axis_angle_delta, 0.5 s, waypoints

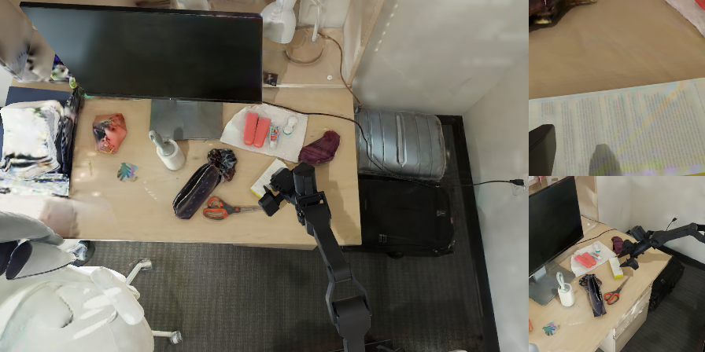R 616 97 75, 64 40 -65, 54 -84 1, 66. Camera 282 184 1183, 30 -5 -95, -17 -99 0

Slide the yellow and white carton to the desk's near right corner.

position: 1.9 1.5 -0.9; rotation: 0.15 -0.65 0.75 2.4; gripper: 6.6
